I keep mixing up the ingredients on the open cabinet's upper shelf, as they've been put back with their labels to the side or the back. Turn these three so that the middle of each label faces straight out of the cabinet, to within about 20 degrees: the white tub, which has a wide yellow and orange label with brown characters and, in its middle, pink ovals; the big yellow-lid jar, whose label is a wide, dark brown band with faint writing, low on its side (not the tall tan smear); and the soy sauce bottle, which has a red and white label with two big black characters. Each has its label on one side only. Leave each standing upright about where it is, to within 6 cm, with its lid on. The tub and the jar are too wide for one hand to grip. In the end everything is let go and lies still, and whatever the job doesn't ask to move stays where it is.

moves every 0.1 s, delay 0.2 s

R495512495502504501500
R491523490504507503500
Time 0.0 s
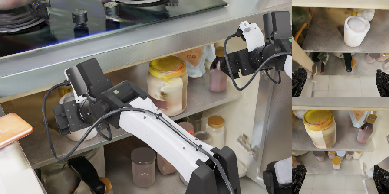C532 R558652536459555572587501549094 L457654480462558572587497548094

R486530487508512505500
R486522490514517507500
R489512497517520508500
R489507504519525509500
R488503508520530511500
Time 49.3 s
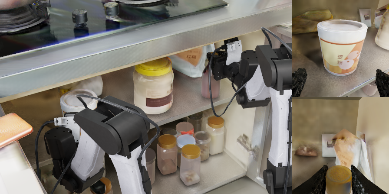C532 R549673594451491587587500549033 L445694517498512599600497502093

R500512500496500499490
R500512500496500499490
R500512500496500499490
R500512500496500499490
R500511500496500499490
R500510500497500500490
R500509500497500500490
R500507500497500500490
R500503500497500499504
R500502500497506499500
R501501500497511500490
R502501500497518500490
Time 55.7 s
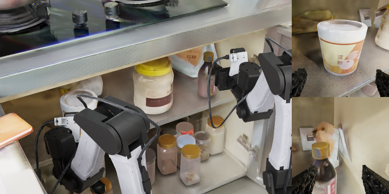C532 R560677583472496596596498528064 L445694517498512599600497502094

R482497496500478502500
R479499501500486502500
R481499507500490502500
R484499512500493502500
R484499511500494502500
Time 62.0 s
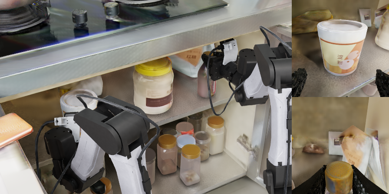C532 R545675596443494582582501557034 L445694517498512599600497502094

R500503500
R500502500
R500502500
hold
R500498500
R500495500
R502494501500506501490
R504493502500512501490
R507493504500519501490
R509493503500524500490
R511493502500527500490
R514493503500529500490
R517496503500530500490
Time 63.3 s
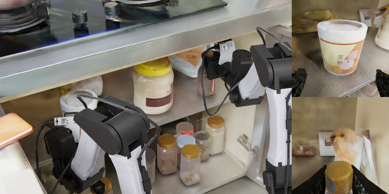C532 R546675598461494592592501539034 L445694517498512599600497502094

R520498503500531500490
R521498504500532500490
R522498506500533500490
R523497507500533500490
R522498506500533500490
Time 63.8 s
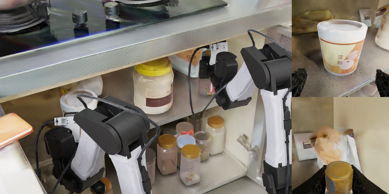C532 R548675599493494600600500507034 L445694517498512599600497502094

R522498505500533500490
R521498503500533500490
R521498502499532500490
R520498501499532500490
R519499500499531500490
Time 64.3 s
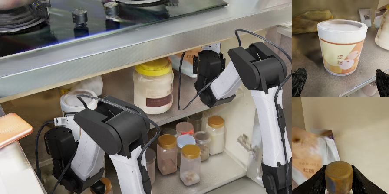C532 R553675603530493595595500470033 L445694517498512599600497502094

R517500500499531501490
R514500497499522501490
R510501496500514501490
R507502495499507500490
R504502496500505500490
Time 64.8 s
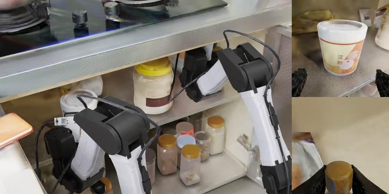C532 R557675604557493582582500442033 L445694517498512599600497502094

R503502497499503500490
R502502498
R501502499
R501502499
R501502499
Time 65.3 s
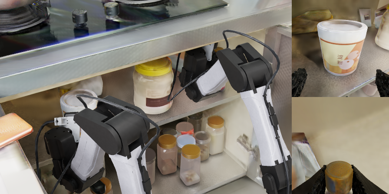C532 R558675603560493580580500440033 L445694517498512599600497502094

hold
hold
hold
hold
R499502500499500499532
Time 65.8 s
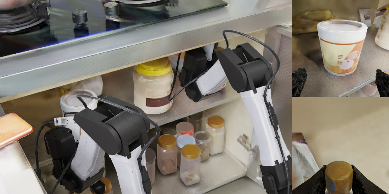C532 R558675603561493579579500439033 L445694517498512599600497502094

R499502500499500499532
R498498500502499501520
R498483500508497504500
R498478499510497506500
R498478499510497506500
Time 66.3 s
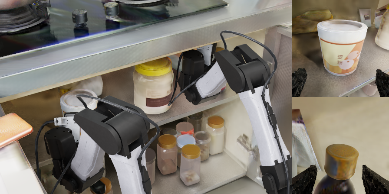C532 R559682603563498578577489438064 L445694517498512599600497502094

R498479499510498506500
R498480499509498505500
R490482486508493504500
R482484474506488504500
R480487472504488503500
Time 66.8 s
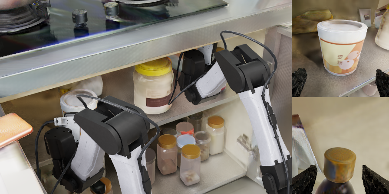C532 R559680602562496578578494438064 L445694517498512599600497502094

R482491475503483503500
R488496477502480503500
R492503473499476503508
R489502472499474504508
R486502471499472504510
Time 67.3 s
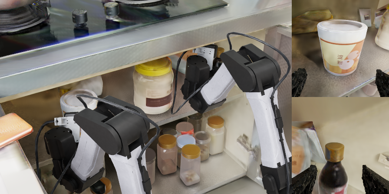C532 R554678590547496588588495453066 L445694517498512599600497502094

R484505470498472503506
R483508469496471503509
R483508469496471503507
R484508471496473502509
R486511476495476500506
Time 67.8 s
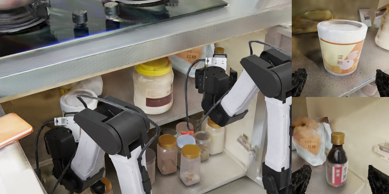C532 R553679576517500599599498483081 L445694517498512599600497502094

R487513480494480499500
R492513489494486499500
R495513491495489499506
R497514492494491498506
R499514491494492498500
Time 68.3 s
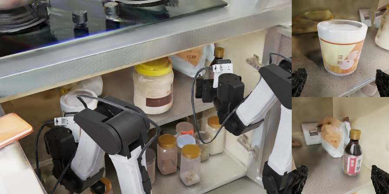C532 R548679566489501599599500511091 L445694517498512599600497502094

R499510492495492499500
R500511493495493499500
R500513493495493499500
R499513493495493498500
R500511495496495499500
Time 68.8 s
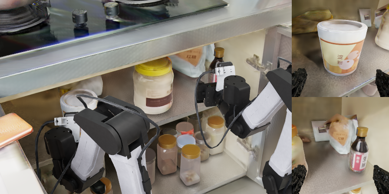C532 R547679562480503598598500520094 L445694517498512599600497502094

R501510498496497499500
R502509500496499499500
R503509501496500499500
R504509501496501499500
R504509502497501499500
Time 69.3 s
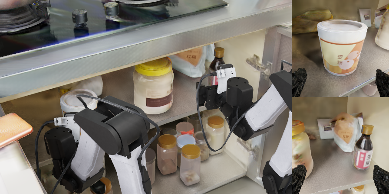C532 R546680560475504597597500525094 L445694517498512599600497502094

R503508502497501499500
R502506501
R501505501
R500503501
hold
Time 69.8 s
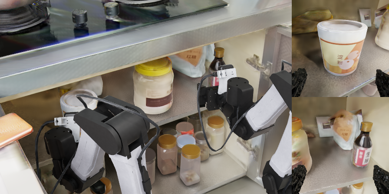C532 R547682560475507597597500525094 L445694517498512599600497502094

hold
hold
hold
hold
hold
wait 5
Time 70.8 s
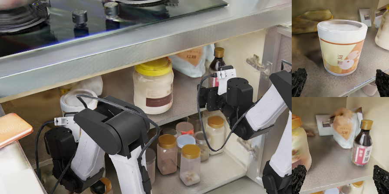C532 R547683560475508597597499525094 L445694517498512599600497502094

hold
hold
hold
hold
hold
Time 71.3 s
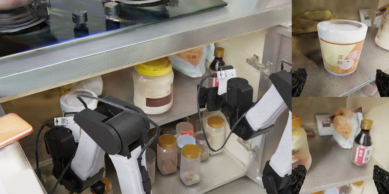C532 R547683560475508597597499525094 L445694517498512599600497502094

done
